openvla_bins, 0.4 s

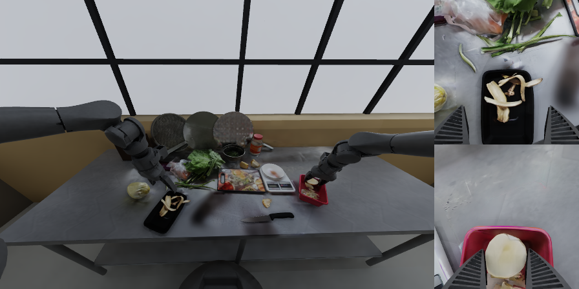R 596 234 761, 17 62 77, 88 25 -40, 62. L -264 210 604, 6 75 66, 94 18 -29, 119. Base. Camera 672, 0 -84 -54

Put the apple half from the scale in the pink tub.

128 133 130 128 128 128 120 128 128 128 128 128 128 253 128 128 128
